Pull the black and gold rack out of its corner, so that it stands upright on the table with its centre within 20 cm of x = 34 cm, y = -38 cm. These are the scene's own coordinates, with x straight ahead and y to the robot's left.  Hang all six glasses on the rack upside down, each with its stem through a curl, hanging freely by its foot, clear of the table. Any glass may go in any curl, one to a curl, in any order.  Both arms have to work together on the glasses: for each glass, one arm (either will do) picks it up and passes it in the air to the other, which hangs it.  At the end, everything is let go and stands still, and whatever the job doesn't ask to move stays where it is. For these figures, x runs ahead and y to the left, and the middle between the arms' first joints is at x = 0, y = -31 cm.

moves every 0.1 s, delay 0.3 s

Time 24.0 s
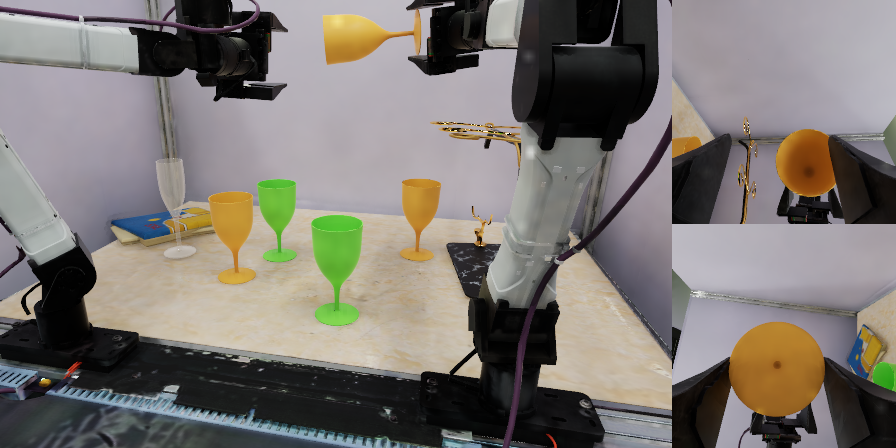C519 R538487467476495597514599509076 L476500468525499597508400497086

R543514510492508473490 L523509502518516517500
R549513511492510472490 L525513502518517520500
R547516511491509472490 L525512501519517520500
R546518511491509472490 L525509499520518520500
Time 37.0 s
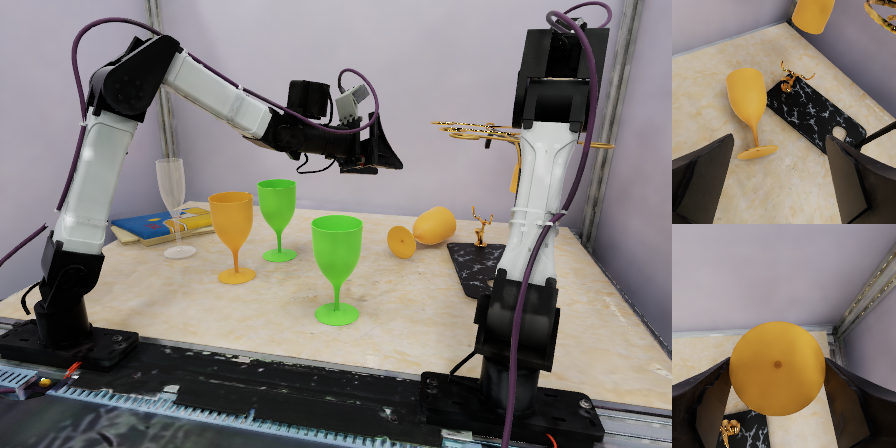C519 R614530503526531591596501472076 L529550476587519546550471418084

R498494493 L495573496493489535500
R498489494 L494569495494489535500
R498475493 L491562494494490532500
R498462492 L490555495495491529500
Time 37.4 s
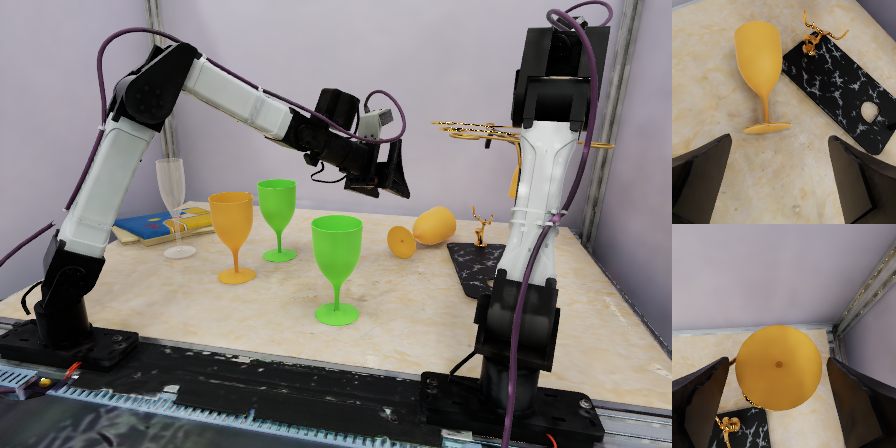C519 R613530502526532591596501472086 L531565474576543550561481423086

R493457485501499499500 L487540496496493521500
R488467478500498500500 L487528498498494515500
R480491468495497501500 L488518498499496510500
R475500463494497502500 L493513499500497508500
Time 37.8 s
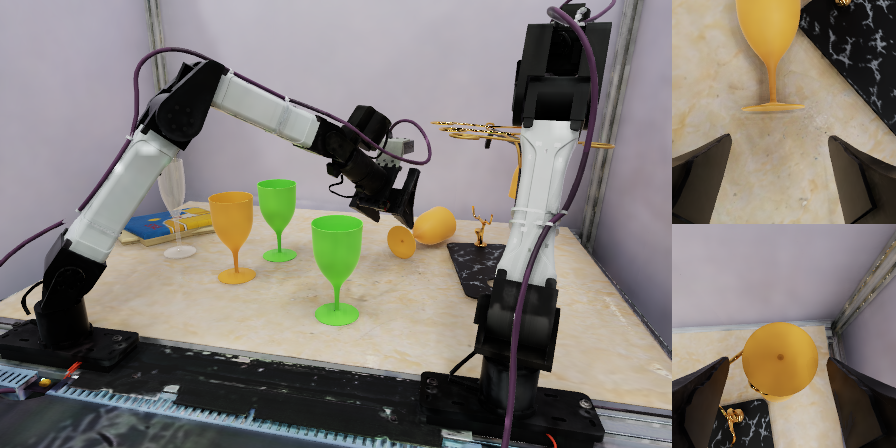C519 R613523499526532591596501472086 L533579473560561551568494427086

R474503462494497502500 L495511499500497506500
R473503464495496501500 L496511499500497506500
R472504466495495501500 L497510499500498505500
R470508467494494501500 L498509499499499504500
